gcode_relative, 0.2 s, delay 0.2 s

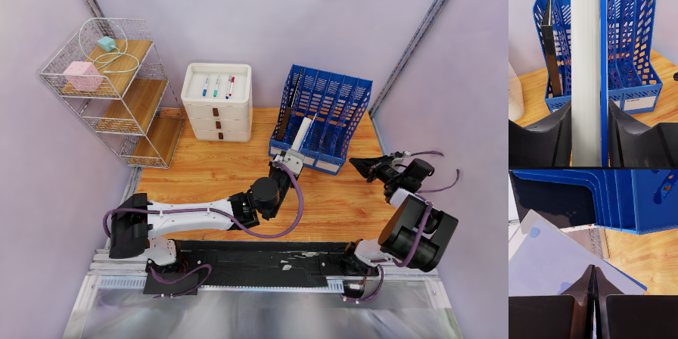R 335 -340 178, 83 53 -18, -16 -8 -98, 0. L 251 -89 318, 89 -44 8, -43 -90 -7, 25. Camera -114 11 860, 51 2 -86, 2 -100 -1

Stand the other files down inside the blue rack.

T2 G91 G1 X4.0 Y4.8 Z-6.1 A-0.6 B-1.5 C-4.4 S0.0
